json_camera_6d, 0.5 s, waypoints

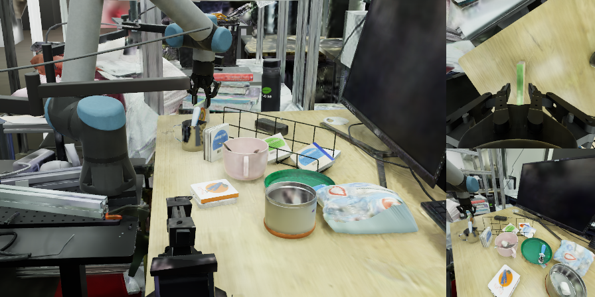R -78 -164 1762, -8 91 40, 92 22 -32, 37. Camera 586, 0 -93 -37
{"arm": {"position": [-0.078, -0.164, 1.762], "rotation": [0.382, -0.341, 0.859, 0.921, 0.217, -0.323], "gripper": 0.037}}

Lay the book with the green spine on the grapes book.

{"arm": {"position": [-0.078, -0.163, 1.762], "rotation": [0.379, -0.342, 0.860, 0.922, 0.217, -0.321], "gripper": 0.000}}
